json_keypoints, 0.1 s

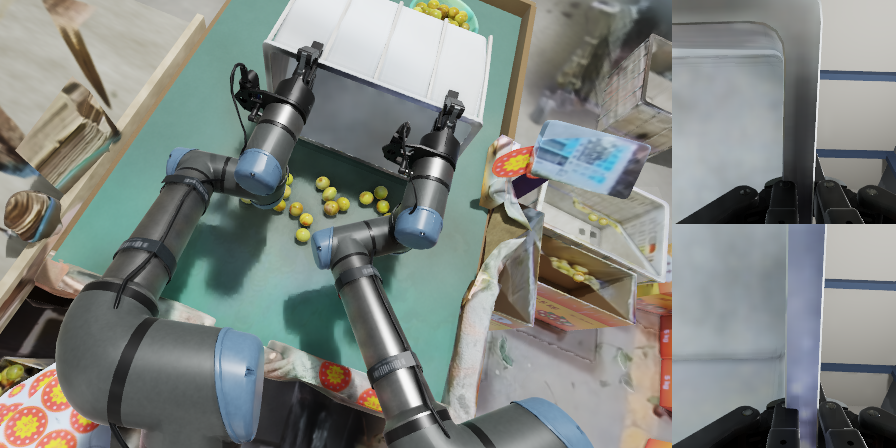R 983 -39 320, 100 -5 1, -1 4 100, 9. L 995 248 313, 100 -5 2, -2 4 100, 9. Camera 426 145 858, 38 -6 -92, 26 -95 16
{"right": {"points": [863.3, -33.1, 319.2, 983.3, -39.2, 305.7, 983.1, -38.0, 334.7]}, "left": {"points": [875.2, 253.1, 310.8, 994.8, 248.1, 327.6, 995.3, 247.0, 298.5]}}

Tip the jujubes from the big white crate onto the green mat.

{"right": {"points": [903.2, -32.7, 317.8, 1021.1, -39.7, 294.3, 1023.4, -38.9, 314.6]}, "left": {"points": [912.6, 252.7, 310.9, 1032.9, 247.4, 309.2, 1030.9, 246.8, 289.3]}}
